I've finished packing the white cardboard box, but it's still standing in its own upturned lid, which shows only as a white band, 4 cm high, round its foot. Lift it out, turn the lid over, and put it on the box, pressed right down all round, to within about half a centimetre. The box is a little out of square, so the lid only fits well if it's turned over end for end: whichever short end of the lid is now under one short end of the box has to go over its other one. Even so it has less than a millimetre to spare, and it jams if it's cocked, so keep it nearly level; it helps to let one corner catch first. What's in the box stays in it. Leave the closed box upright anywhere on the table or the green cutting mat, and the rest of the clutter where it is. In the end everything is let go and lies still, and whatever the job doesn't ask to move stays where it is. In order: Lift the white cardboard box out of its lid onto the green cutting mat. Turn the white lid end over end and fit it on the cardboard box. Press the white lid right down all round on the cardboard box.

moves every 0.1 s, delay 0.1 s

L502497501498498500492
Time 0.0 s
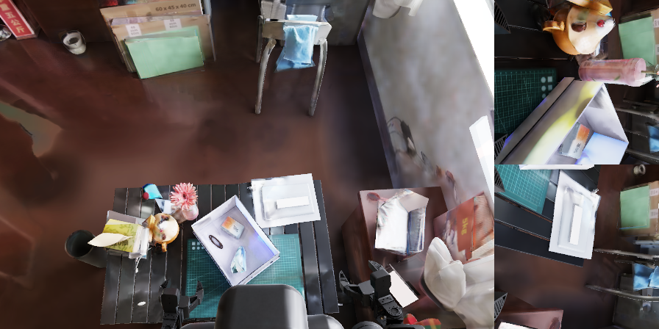C565 R588816309474560576595501532094e586748184 L449841302507558581600497494095e439757181

L505495502497496499492
L512487506495492498486e496501502
L515484507492488497489e497504504
L521478512491488497486
L521477512491487496490
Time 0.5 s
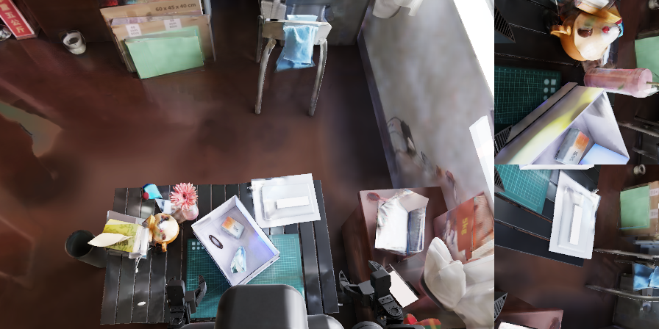C565 R588816309474560576595501532094e586748184 L452838303496567574600496509080e441758183

L521475514491486496486e525518518
L520476513491486496490e526521525
L522481516491487497486
L522487515490486496490
L522496516491486496486e501523541
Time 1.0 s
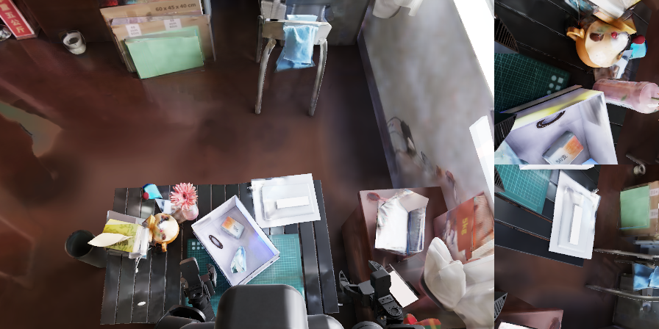C565 R588816309474560576595501532094e586748184 L462829307482581556593496535062e455767192

L518503514493488498490
L515505510495493499494
L514504508495494498495e497509523
L510505507495494498500e495508522
L508504507497495499500
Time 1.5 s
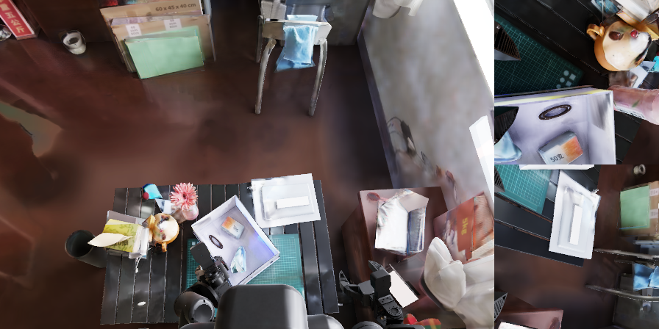C565 R588816309474560576595501532094e586748184 L470830311476588542585498552049e456774207

L507503505497496499500
L508503503497497499500e495504513
L505502503e489504511
L504502503499498500500
L505502503498497500500
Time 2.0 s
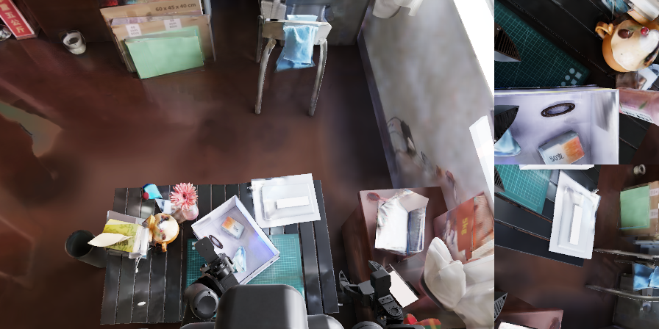C565 R588816309474560576595501532094e586748184 L472832313475590536582500558048e454777214

L507502503497497499500e494503514
L504501502e489503510
L500500503
hold
hold
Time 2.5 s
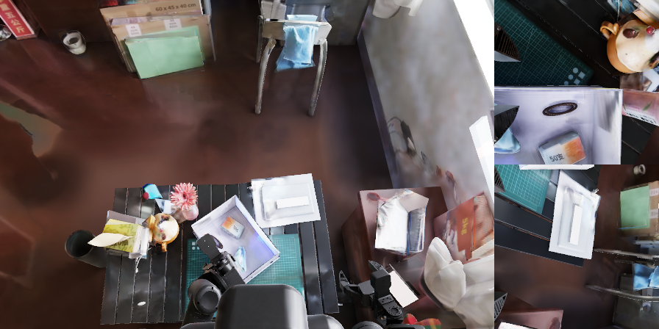C565 R588816309474560576595501532094e586748184 L474833314474591533580501560048e453778218

hold
L499506503499500499500
L498512507498499498500
L495520512497499497488
L495523514497500496488e481503524
L494518512497500498491e476502522
L493514509499500500489
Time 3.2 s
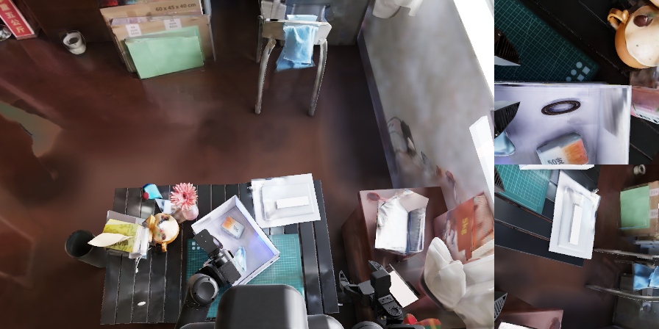C565 R588816309474560576595501532094e586748184 L473841318479594528579500561038e450778224

L498513506500500500491
L497514504499500500493
L498511504e485499511
L498508504e482499511
L497504502
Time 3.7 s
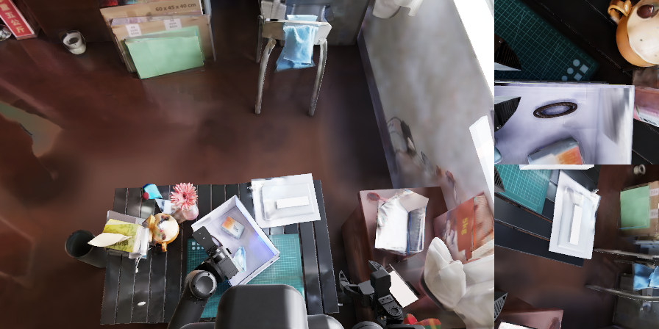C565 R588816309474560576595501532094e586748184 L471847320479594527579500561028e445779229

L500504502
L500505502
L499506502e490499506
L499506503e488498508
L498504503
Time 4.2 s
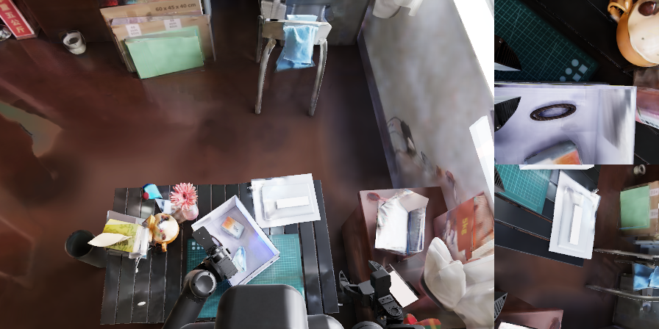C565 R588816309474560576595501532094e586748184 L471850321479594527579500561028e442778232

L500502501500500500472
L500501500500500500472
L501500500501500500480
hold
hold
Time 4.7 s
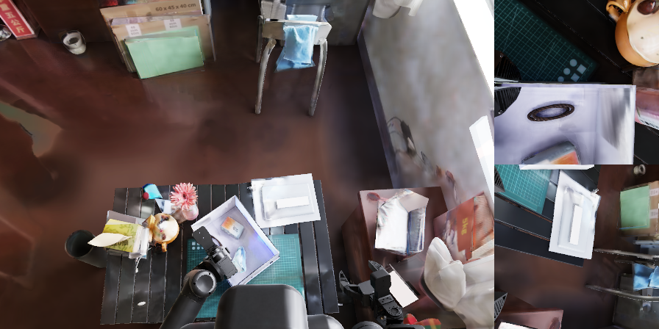C565 R588816309474560576595501532094e586748184 L470850321479594527579500561004e440778233

hold
hold
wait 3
R501503501498500501485 L500498501
R502507502496499503485 L500496501500500498497
R504512505494498505471e529500514 L499493497501502498497
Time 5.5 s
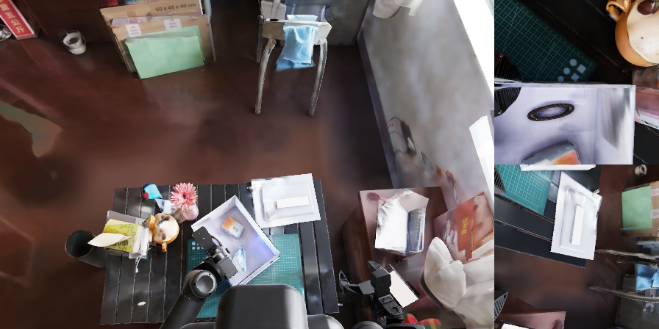C565 R588817309473561574595503533089e588749185 L471850321479594528579500561004e439778232

R506516506491498506478e536501520 L496491494502504498497
R507519505490497506470 L493492487501509499497e471493489
R507519507490497507479 L491494482501513499497e465490488
R508520507490498507471 L491496478501517500497
R508518509490498507480 L495498475500519500497
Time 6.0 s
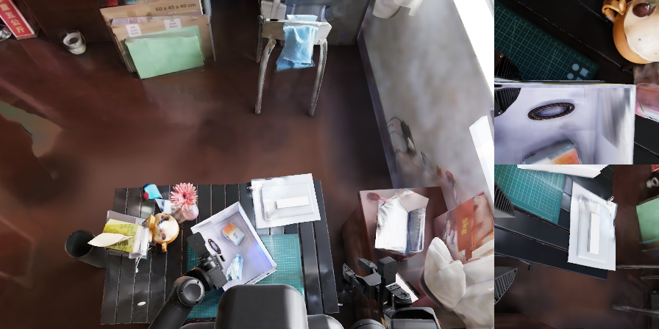C565 R590826311461568562592520535049e601752195 L467848315486594532588497548004e428775228

R507519507490498507472 L499499478500520500497
R507519508490497507480 L504498482500520500497
R506520507489497507475 L516498491500517500497
R507519508490498507483 L527498499500515500497
R504515506492499506484 L536497507500511499497
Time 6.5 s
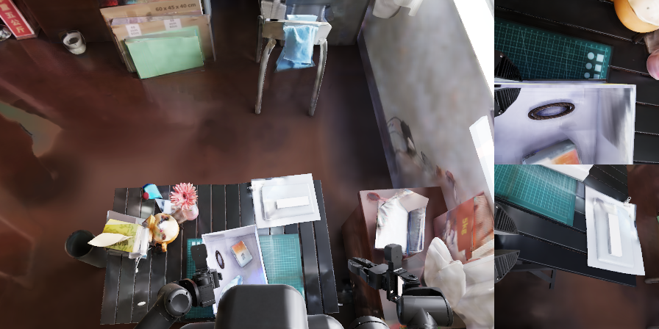C565 R593836314449572547586539533012e609756210 L470848306496594534598498517004e417770226

R504512504493499504493 L538497509501507499497
R502509503495498503500 L534497509501505499497e524511510
R502505502498499502500 L533498508500503500497e527511509
R500503501 L535498509500502500497
L537497510
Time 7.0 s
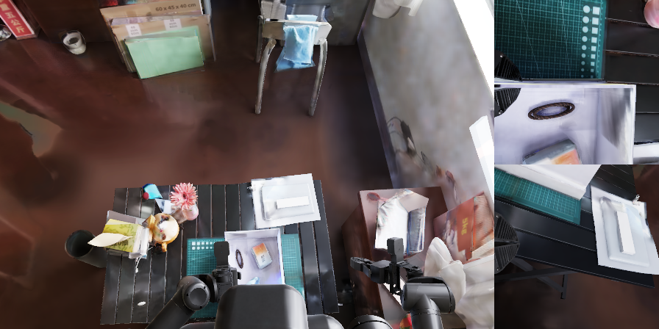C565 R595840315444573540583547531000e613758219 L487848309500594534600498507004e427775232

L537497508
L537498508
L537498508
L537497507
L537497508
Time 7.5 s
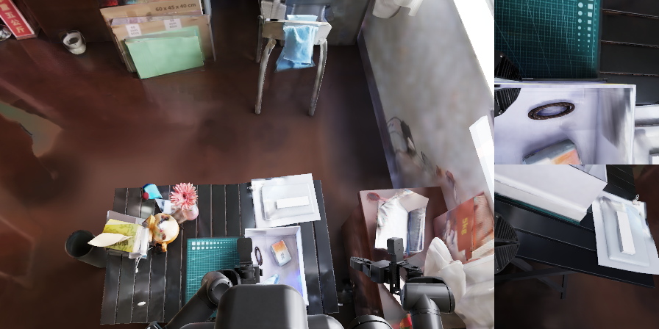C565 R595840316444573540583547531000e613758219 L504848311500594534600498506004e441778238

L537497507
L536497508e522499519
L537498508e521498522
L530497507
L523492505
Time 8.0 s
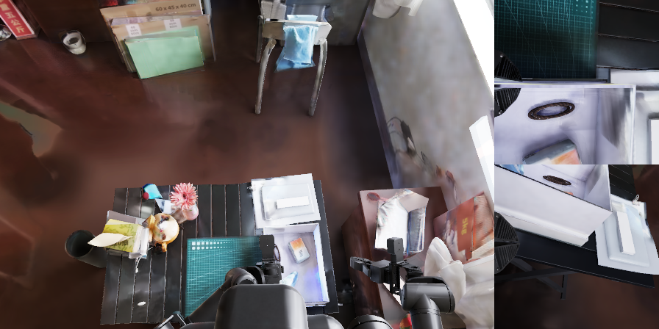C565 R595840316444573540583547531000e613758219 L522848314501594534600497506004e453778245

L518489505
L513490505e502497514
L507487504e494498514
L500485504
L502483504
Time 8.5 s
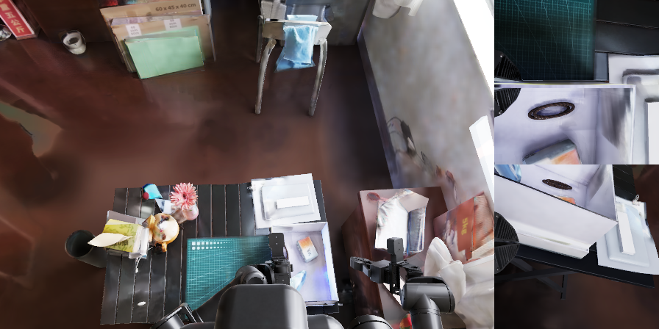C565 R595840316444573540583547531000e613758219 L528844314500594534600498506004e456777250

L503485502
L501489503e493498509
L501490503e492497512
L500491504
L502490503
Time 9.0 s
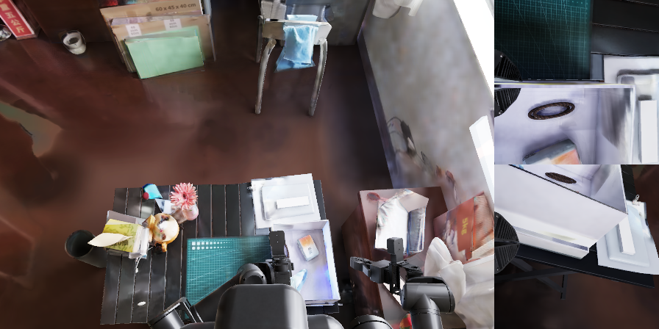C565 R595840316444573540583547531000e613758219 L528839315500594534600497506004e454777252

L501491502
L501491502e494497510
L501493503e492497512
L501494504
L501496502
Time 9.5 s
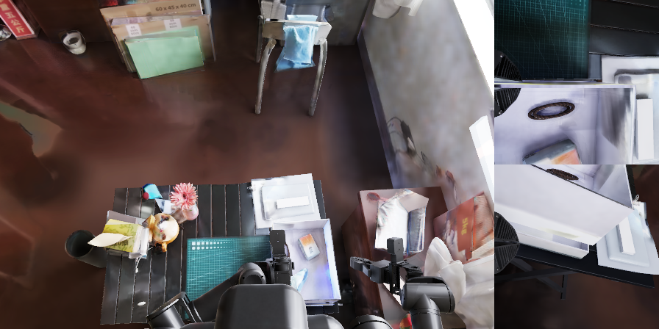C565 R595840316444573540583547531000e613758219 L528837315501594534600497506004e452776255

L501497502
L501497502
L501497502
L501498501
L501498501
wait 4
L492499500
L485499499
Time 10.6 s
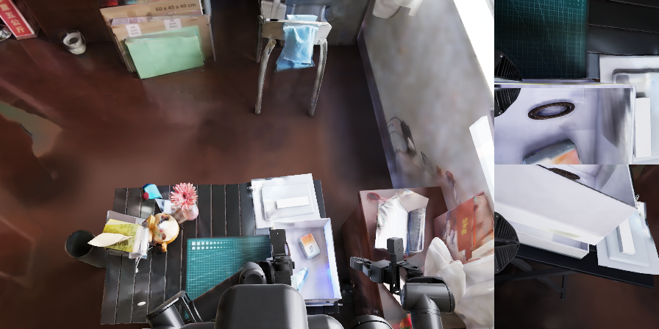C565 R595840316444573540583547531000e613758219 L528836315501594534600497505004e451776255

L472500497
L465500494
L470500496e469497498
L471500496e469495498
L467499496
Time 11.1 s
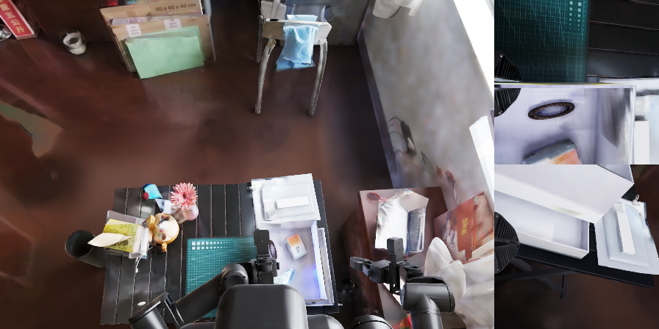C565 R595840316444573540583547531000e613758219 L515835314501594534600497506004e439775253

L466501496
L467502496
L466503495
L462505495
L462505495
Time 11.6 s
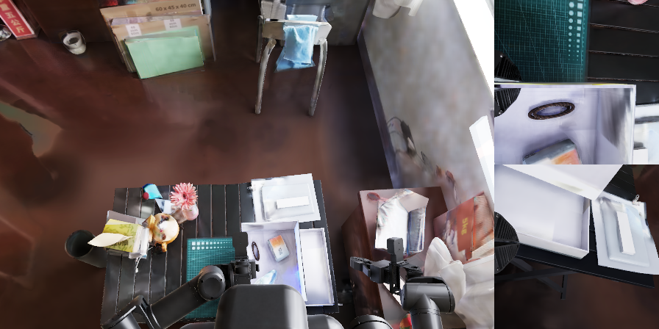C565 R595840316444573540583547531000e613758219 L498836313501594535600497506004e424771250

L463505495500501500497
L462505495
L476504496
L476504496
L471504495
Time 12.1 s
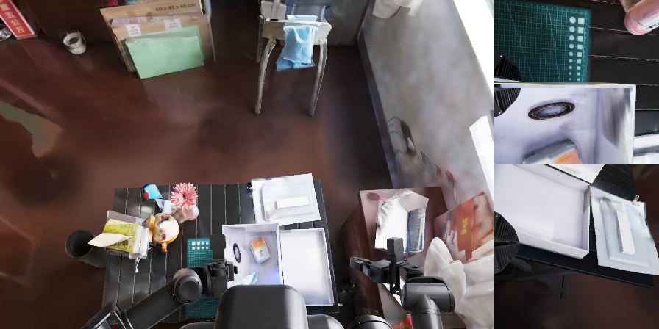C565 R595840316444573540583547531000e613758219 L482837311502594535600496505004e411765245

L459505495
L476503497e487491489
L477504497e488491489
L471505496
L460507495
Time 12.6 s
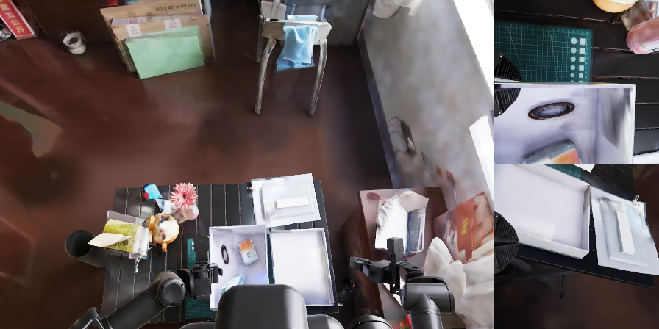C565 R595840316444572540583547531000e613758219 L469839310502594535600496504004e402759241

L463510495
L466513495
L470512496
L475512497
L481511498
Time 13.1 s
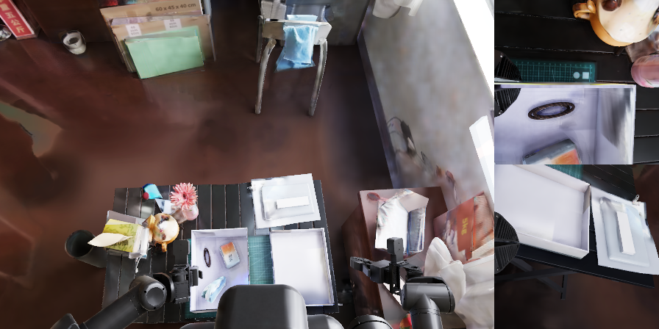C565 R595840316444572540583547531000e613758219 L453844308502594535600496504004e394751237

L482511497
L485509498
L487507498
L491505499
L492504499
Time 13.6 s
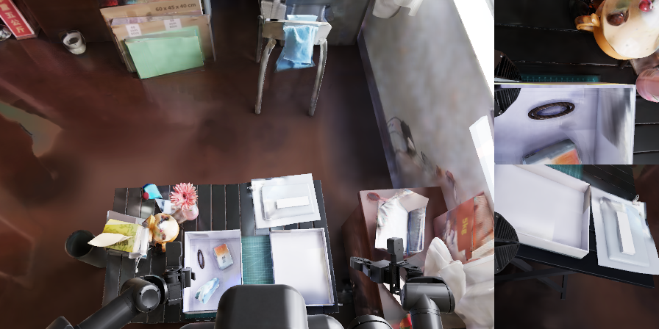C565 R595840316444572540583547531000e613758219 L447848308502594535600496505004e392749236

L491504499
L490505498
L490505499
L492505499
L493503499
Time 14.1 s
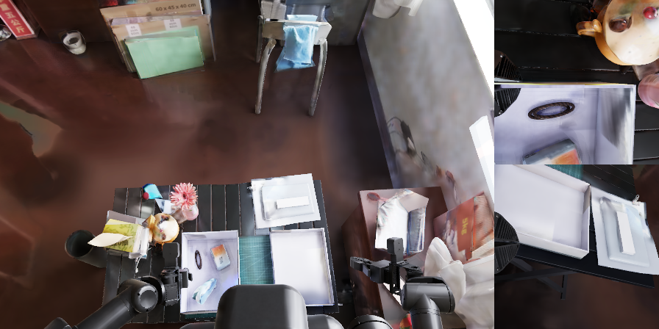C565 R595840316444572540583547531000e613758219 L445849308502594535600496505004e391748236

L495502499
L497501499
L497501499
L497501499
L497501500
L498500500
L499501500
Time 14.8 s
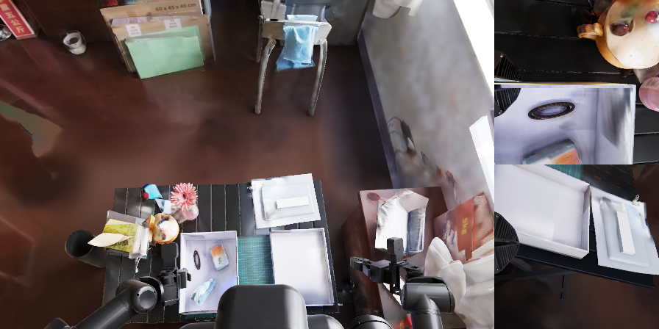C565 R595840316444572540583547531000e613758219 L444850307502594535600497505004e391748235

L499503500
L500504500
L501504499
L502504499
L501505499
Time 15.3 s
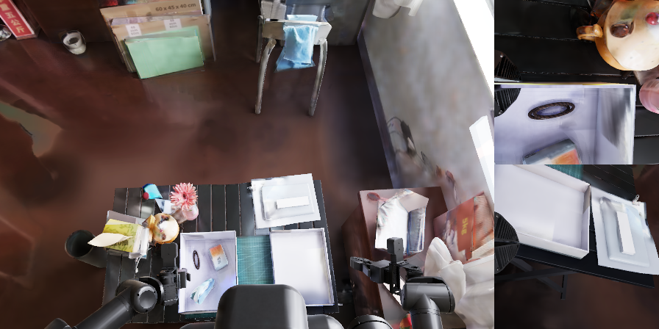C565 R595840316444572540583547531000e613758219 L443851308501594535600497505004e392748235

L501505499
L501505498
L502505498
L500500500
hold
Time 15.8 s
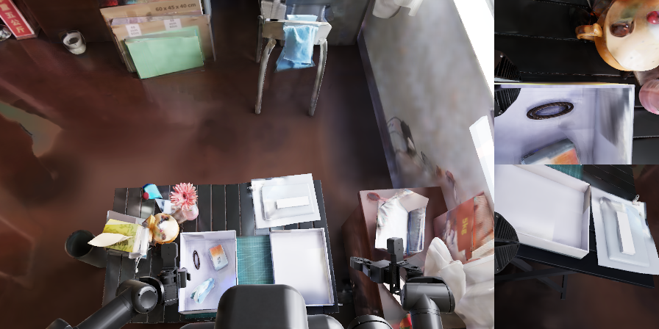C565 R595840316444572540583547531000e613758219 L443852308501594535600497505004e392749236

hold
hold
L500500499500500500529
L500500499500500500529
L500501499500500500524
L499501498500500500509
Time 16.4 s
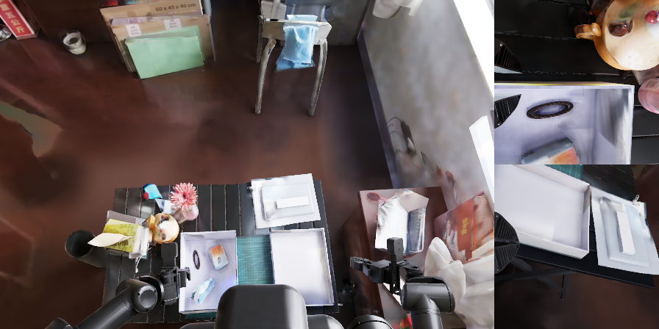C565 R595840316444572540583547531000e613758219 L443852308502594535600496505026e392749236

hold
hold
hold
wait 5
L500494498
L500487495
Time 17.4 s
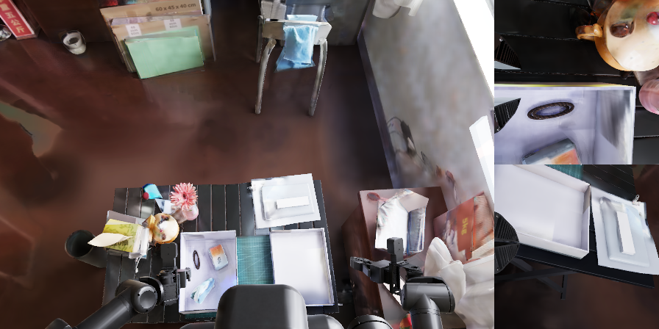C565 R595840316444572540583547531000e613758219 L443852308502594535600496505031e391748235

L501476492
L503468490
L503476493
L514481496502502497492
L524480497502503494492
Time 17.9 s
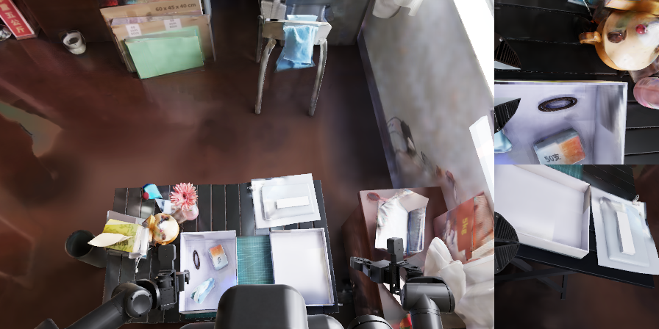C565 R595840316444572540583547531000e613758219 L444841304502593536600496504031e387742234

L520485498502502495493
L522492502502502495491
L531496504503504494493
L539495505504505492495
L523497503502502495500
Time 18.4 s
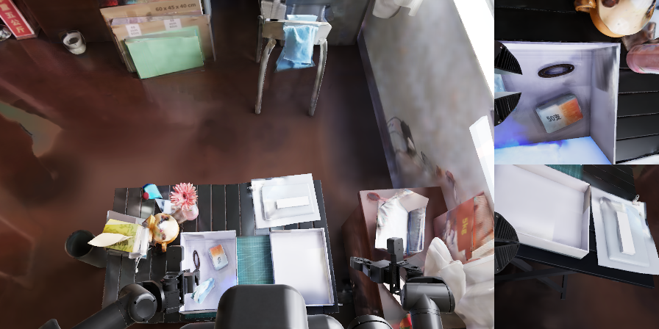C565 R595840316444572540583547531000e613758219 L458835304514591539599485498019e388743233

L522497503501502495492
L530496505503503494493
L538496505503505492495e514519498
L525498503502503495500
R499501500499500500500 L522498505502502495495
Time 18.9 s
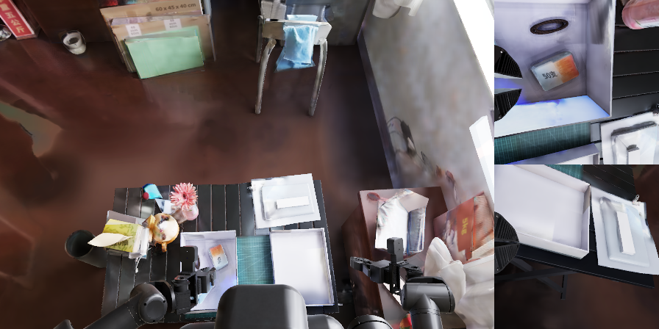C565 R595840316444572540583547531000e613758219 L473833305527587542596475491011e392750233

R498502500 L529498505503503493500
R498503500 L537497505503504492500
R499502499 L523498503502502495500
R496505499 L523498504502503495496
R493508499 L530498505502503494500
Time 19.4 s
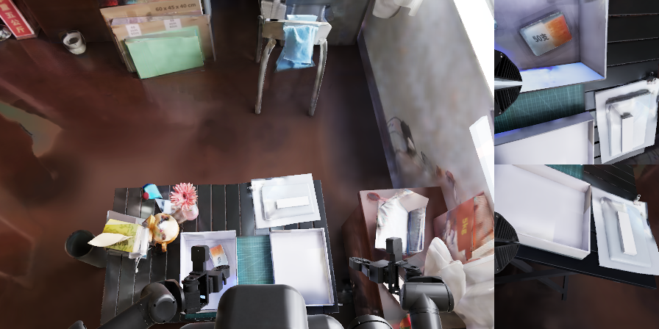C565 R594841316444573539583547531000e612758219 L486832307538582544593465485002e397755233

R490511498499500501500 L538498505503504493500
R494507499 L523499503502503496500
R492509499 L521505503501502497500
R489513499 L528510505502502496500
R487514498499500501500 L531510503501502496500
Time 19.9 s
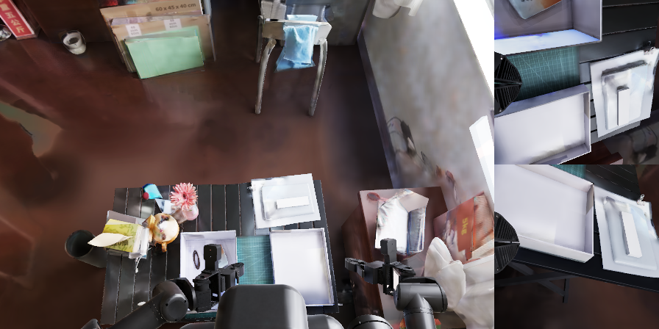C565 R590846315443572539582548531000e611760220 L500833309547576545588458479000e404762235

R489512499 L527516503
R490511500500499501500 L526522505
R490510498 L525523503500500499500
R494507498 L520520503e523513500
R497503499 L515517503
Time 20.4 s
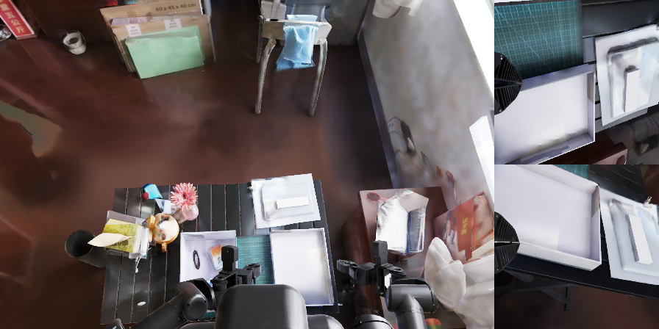C565 R585851315442572538581549531000e608762221 L514842310550574545587455477000e416769237

R499502500 L512514501
R499502500 L510512501
R499502500 L510509502
L506506502
L505504502
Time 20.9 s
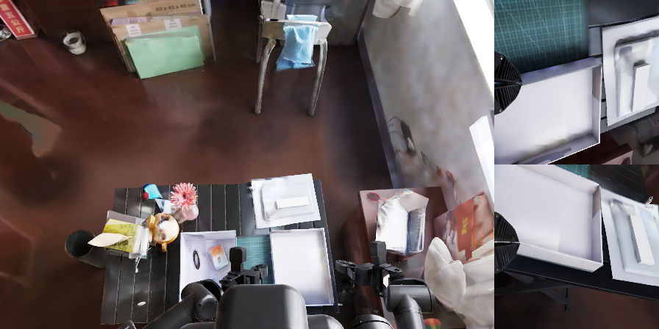C565 R584852315442572538581550531000e607763221 L519848311550574545587455478000e423773237

L505504502
L505504501
L504504501
L505504502
L505504502
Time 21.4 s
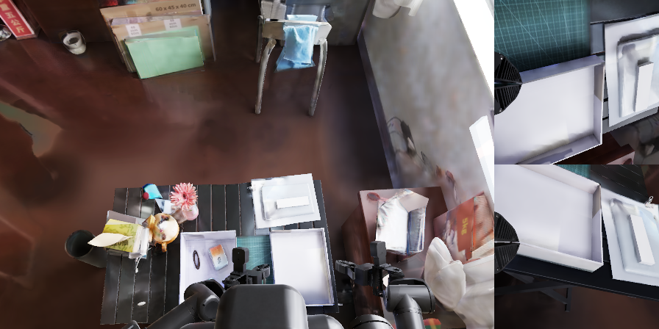C565 R584852315442572538581549531000e607763221 L521850311550574545587455478000e425774238

L503502501
hold
hold
hold
R499505500 L501504502
R498510500499501500500 L501508502
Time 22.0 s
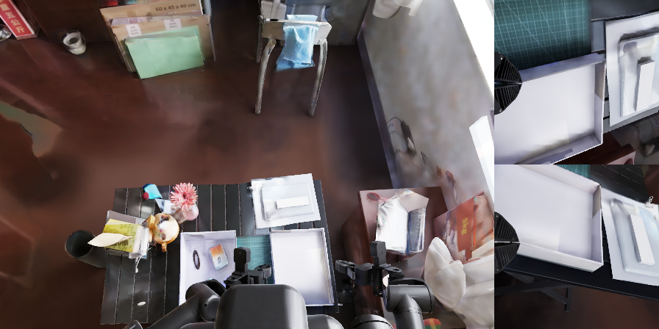C565 R584852315442572538581549531000e607763222 L522851311550574545587455478000e426774238

R495517500 L501516502
R494521501 L502520503499501500500
R495515500 L501515502
R496512500 L501512503
R497512501 L503513501
